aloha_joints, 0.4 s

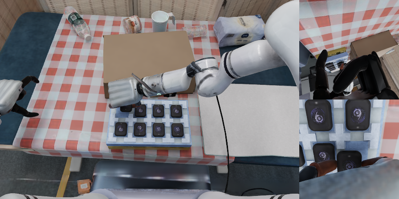R joints 91 -89 1 -76 -105 29 -10, 351 83 98, 1 0 -100, 2 100 0, 39, tips -5 90 127, -14 123 156, -17 76 90, -33 82 79, -47 83 64. L joints -12 -69 -2 -90 81 74 6, 353 380 132, 31 -66 -68, 94 9 34, 98, tips 32 70 140, 41 157 143, 33 86 79, 49 84 69, 60 88 52. Camera 13 15 723, 50 -2 -87, 0 -100 2
[-0.204, -1.210, -0.035, -1.572, 1.408, 1.293, 0.110, 1.00, 0.032, 0.070, 0.140, 0.041, 0.157, 0.143, 0.033, 0.086, 0.079, 0.049, 0.084, 0.069, 0.060, 0.088, 0.052, 1.588, -1.551, 0.019, -1.325, -1.831, 0.500, -0.182, 0.39, -0.005, 0.090, 0.127, -0.014, 0.123, 0.156, -0.017, 0.076, 0.090, -0.033, 0.082, 0.079, -0.047, 0.083, 0.064]

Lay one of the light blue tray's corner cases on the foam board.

[-0.204, -1.210, -0.035, -1.572, 1.408, 1.293, 0.110, 1.00, 0.032, 0.070, 0.140, 0.041, 0.157, 0.143, 0.033, 0.086, 0.079, 0.049, 0.084, 0.069, 0.060, 0.088, 0.052, 1.465, -1.396, 0.023, -1.480, -1.786, 0.492, -0.260, 0.19, -0.005, 0.090, 0.127, -0.014, 0.123, 0.156, -0.017, 0.076, 0.090, -0.033, 0.082, 0.079, -0.047, 0.083, 0.064]
